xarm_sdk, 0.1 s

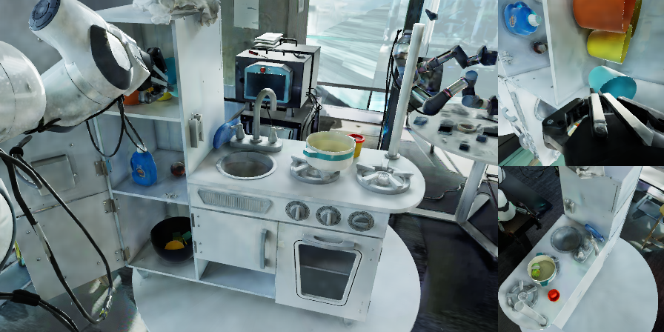R 575 188 222, 81 -1 -58, 58 9 81, 5. Camera -126 -337 486, 80 36 -49, 41 -91 0
arm.set_servo_cartesian([575.1, 187.9, 222.3, 125.6, 4.7, 92.5])
arm.set_gripper_position(49)

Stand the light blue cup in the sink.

arm.set_servo_cartesian([496.7, 193.8, 227.3, 129.9, 7.9, 96.9])
arm.set_gripper_position(0)
